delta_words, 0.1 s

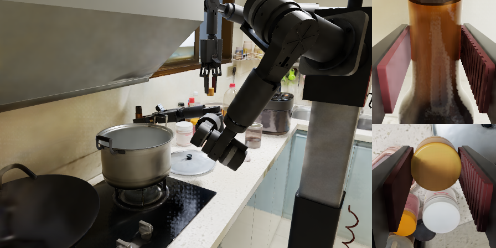R 109 232 1190, 0 100 1, -84 1 -54, 32. L -212 360 1143, -89 24 40, 41 0 91, 34. Camera 529, 0 31 95, 100 0 0

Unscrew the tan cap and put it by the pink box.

R close 32 L down 12 tipaway 0 close 34
